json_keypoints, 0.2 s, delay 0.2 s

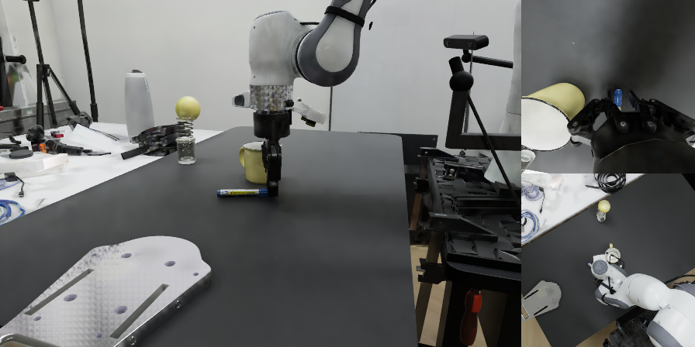R 494 158 20, -3 0 -100, -39 92 1, 44. Camera 255 865 283, 34 -90 -29, -94 -35 0
{"arm": {"points": [497.2, 158.0, 139.8, 506.2, 128.2, 19.5, 481.2, 186.9, 20.1]}}

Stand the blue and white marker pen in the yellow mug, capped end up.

{"arm": {"points": [502.1, 158.1, 142.1, 515.1, 128.5, 22.2, 488.6, 186.7, 22.1]}}
